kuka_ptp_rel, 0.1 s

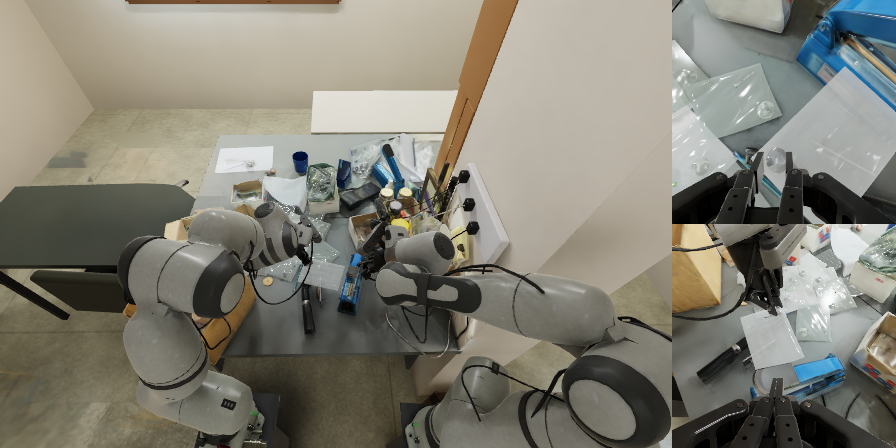R joints 63 -28 -39 -161 16 169 -50, 421 -63 248, 33 51 -79, 84 -54 0, 0. L joints -11 10 -5 -137 -34 155 69, 518 131 109, 11 -31 -94, -84 -54 8, 25. Camera -127 -9 1127, 63 3 -77, 6 -100 0

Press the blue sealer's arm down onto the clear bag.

R: PTP_REL {A1 1.66, A2 0.29, A3 -1.48, A4 0.33, A5 0.44, A6 0.22, A7 -1.02}
R: GRIP(0.4)
L: PTP_REL {A1 0.00, A2 0.00, A3 -0.02, A4 -0.02, A5 0.00, A6 0.07, A7 0.00}
L: GRIP(0.2)
